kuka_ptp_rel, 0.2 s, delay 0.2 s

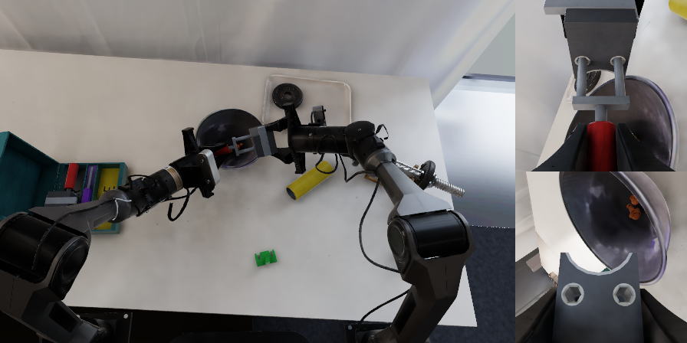R joints 4 115 -79 74 51 13, 435 -44 157, 27 80 -54, -64 -27 -72, 52. L joints -22 104 -42 37 -44 27, 402 66 145, 67 -65 -35, -64 -27 -72, 20. Camera 17 0 867, 42 -3 -91, 4 -100 5

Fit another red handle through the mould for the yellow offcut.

R: GRIP(11.3)
L: PTP_REL {A1 -0.85, A2 0.36, A3 -0.80, A4 -0.83, A5 0.63, A6 0.18}
L: GRIP(0.0)
